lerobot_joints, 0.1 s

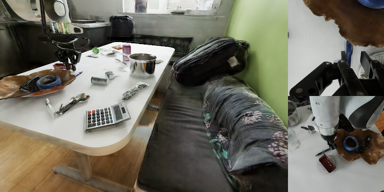R joints 0 37 24 -111 -24 144 7, 565 249 58, 0 -1 -100, -53 85 -1, 31. Camera 266 -499 319, 67 54 -50, 65 -76 4
{"j1.pos": 0.1, "j2.pos": 36.6, "j3.pos": 24.3, "j4.pos": -110.8, "j5.pos": -24.5, "j6.pos": 143.9, "j7.pos": 7.0, "grip.pos": 35}

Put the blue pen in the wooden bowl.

{"j1.pos": 0.4, "j2.pos": 38.1, "j3.pos": 24.0, "j4.pos": -109.8, "j5.pos": -24.9, "j6.pos": 144.3, "j7.pos": 7.0, "grip.pos": 35}
